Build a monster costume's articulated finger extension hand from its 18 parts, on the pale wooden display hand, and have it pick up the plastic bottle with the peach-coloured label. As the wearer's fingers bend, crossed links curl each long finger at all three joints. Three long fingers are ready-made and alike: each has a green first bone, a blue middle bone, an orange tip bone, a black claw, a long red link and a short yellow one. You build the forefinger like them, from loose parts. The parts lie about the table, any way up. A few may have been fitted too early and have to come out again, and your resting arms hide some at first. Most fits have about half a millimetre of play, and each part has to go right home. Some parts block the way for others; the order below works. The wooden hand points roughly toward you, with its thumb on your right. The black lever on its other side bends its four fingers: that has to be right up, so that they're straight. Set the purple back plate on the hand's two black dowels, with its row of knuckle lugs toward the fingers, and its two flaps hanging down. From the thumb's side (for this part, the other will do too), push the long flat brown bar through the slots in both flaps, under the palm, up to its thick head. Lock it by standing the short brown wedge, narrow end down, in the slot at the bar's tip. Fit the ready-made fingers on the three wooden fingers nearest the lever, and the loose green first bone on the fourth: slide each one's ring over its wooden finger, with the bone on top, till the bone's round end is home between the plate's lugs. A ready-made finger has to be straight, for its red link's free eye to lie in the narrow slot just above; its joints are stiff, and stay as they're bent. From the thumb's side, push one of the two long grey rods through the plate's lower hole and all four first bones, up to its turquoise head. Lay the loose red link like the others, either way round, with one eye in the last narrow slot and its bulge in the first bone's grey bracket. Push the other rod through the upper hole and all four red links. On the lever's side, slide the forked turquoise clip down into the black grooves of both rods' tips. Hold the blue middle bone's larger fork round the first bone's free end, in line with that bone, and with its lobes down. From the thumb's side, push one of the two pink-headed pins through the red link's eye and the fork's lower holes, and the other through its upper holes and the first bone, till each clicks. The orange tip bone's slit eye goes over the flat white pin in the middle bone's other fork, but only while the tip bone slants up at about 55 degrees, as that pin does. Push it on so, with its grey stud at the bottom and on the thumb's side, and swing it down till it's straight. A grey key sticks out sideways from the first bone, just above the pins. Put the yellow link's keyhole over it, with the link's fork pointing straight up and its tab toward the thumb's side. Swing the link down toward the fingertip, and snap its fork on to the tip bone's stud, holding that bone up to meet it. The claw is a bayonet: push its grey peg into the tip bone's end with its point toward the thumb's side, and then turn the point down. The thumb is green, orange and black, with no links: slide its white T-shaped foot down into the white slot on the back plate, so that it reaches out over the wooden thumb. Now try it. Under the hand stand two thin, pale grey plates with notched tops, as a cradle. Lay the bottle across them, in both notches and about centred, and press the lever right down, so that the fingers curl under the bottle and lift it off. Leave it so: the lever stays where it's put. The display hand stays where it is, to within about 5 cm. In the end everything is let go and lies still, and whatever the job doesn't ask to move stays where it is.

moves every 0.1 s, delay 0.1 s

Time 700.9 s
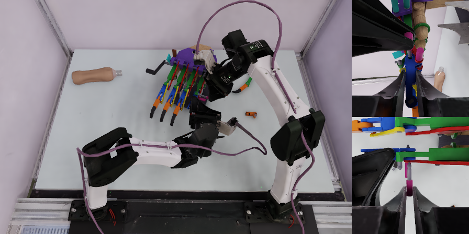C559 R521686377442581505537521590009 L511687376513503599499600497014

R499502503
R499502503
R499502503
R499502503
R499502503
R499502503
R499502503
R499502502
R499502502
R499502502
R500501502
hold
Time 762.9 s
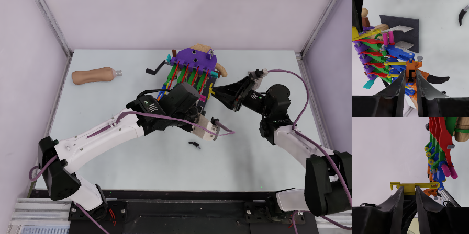C559 R525671376417497556496600499018 L503680359549574547469565430013

hold
hold
hold
hold
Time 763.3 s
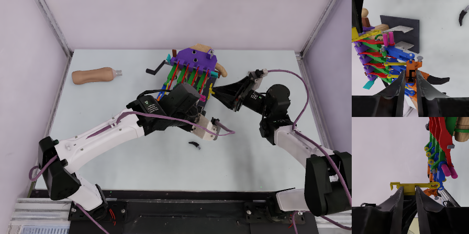C559 R525671376417497556496600499018 L504680360549573547469565431013

hold
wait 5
L500502501
L501503502
L501504502
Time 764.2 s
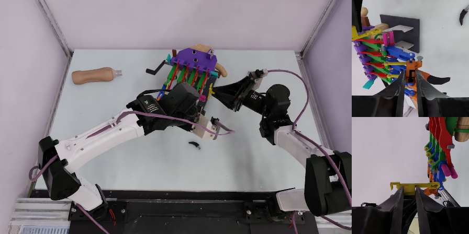C559 R525671376417497556496600499018 L503680360549573547470565430013

L502504502
L502503502
L502502501
L502502501
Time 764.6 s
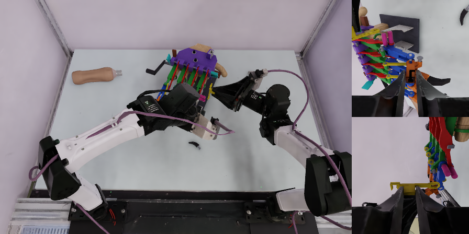C559 R525671376417497556496600499018 L503681360549573548470565430013

L502502501
L502501501
L502501501
L502501501
L502501501
L502501501
L502501501
L502501501
L502501501
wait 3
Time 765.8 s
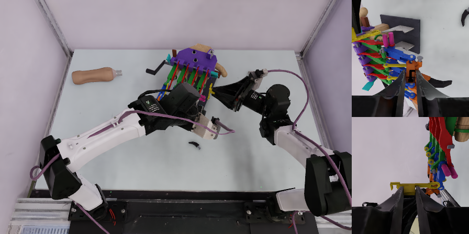C559 R525671376417497556496600499018 L504681361549573548470565431013

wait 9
L499501500
L500502500
L500504501
L500505502
L500505502
L500505502
L500505502
L500505502
L500505502
L500504501
L501503501
hold
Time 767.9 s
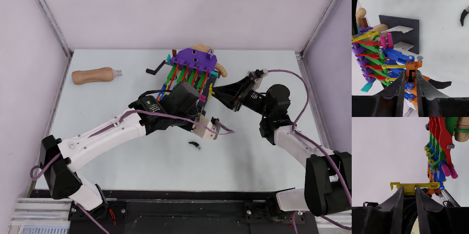C559 R525671376417497556496600499018 L504682361549573547469565430014

hold
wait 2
L500501501
L501502502
L501503503
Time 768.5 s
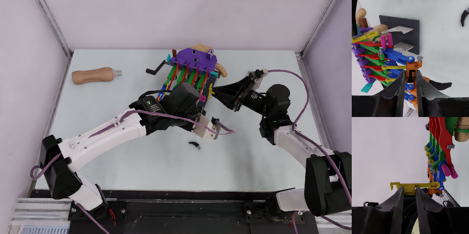C559 R525671376417497556496600499018 L504683361549573547469565431014

L502504504
L501503503
L501501501
hold
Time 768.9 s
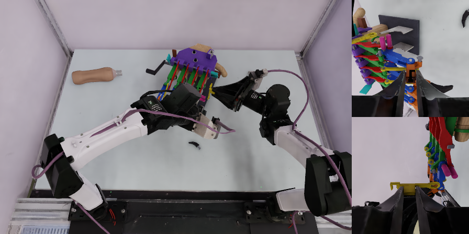C559 R525671376417497556496600499018 L504684362548573548470565430014

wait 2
L501498501500500500514
L501498502500500500509
L500498501504500498507
L500498500509500496500
